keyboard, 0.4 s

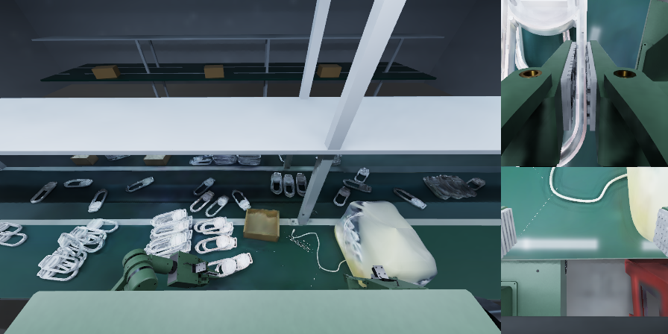R 370 686 170, 0 91 42, 100 0 0, 85. L -149 795 203, 48 87 11, 23 0 -97, 6. Base. Camera 888, 0 68 73, 100 1 0

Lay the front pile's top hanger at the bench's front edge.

L> a1 f5 s4 e4 x6
